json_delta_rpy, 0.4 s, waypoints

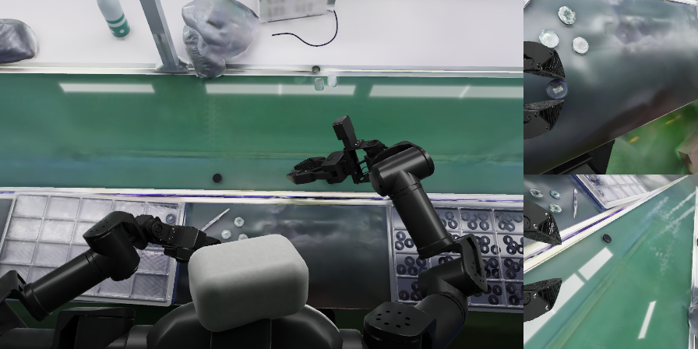R 485 -101 79, 13 79 -60, 73 -48 -48, 44. L 247 98 39, -13 -62 -77, -97 25 -4, 27. Camera 15 -37 1245, 37 2 -93, 2 -100 -1

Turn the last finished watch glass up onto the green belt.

{"right": {"position": {"x": -30.2, "y": 9.4, "z": 50.0}, "rotation": {"roll": 23.0, "pitch": 13.9, "yaw": -4.3}, "grip": 0.49}, "left": {"position": {"x": 70.4, "y": -18.6, "z": 80.0}, "rotation": {"roll": -25.6, "pitch": -1.1, "yaw": 4.8}, "grip": 0.18}}
